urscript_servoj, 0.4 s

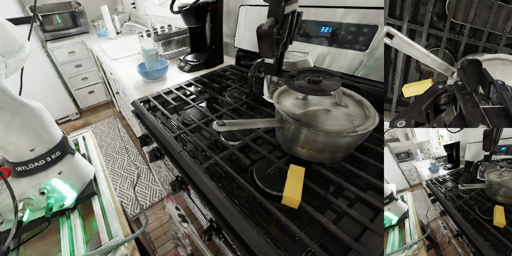R joints -23 -1 -4 -124 1 123 48, 478 -239 230, 0 2 -100, 97 25 1, 26. Camera 147 -471 385, 37 69 -62, 83 -55 -11
servoj([-0.3966, -0.0158, -0.0753, -2.1594, 0.0226, 2.1492, 0.8455])
rq_move(180)

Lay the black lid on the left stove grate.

servoj([-0.3930, -0.0287, -0.0759, -2.1864, -0.0051, 2.1654, 0.8850])
rq_move(254)
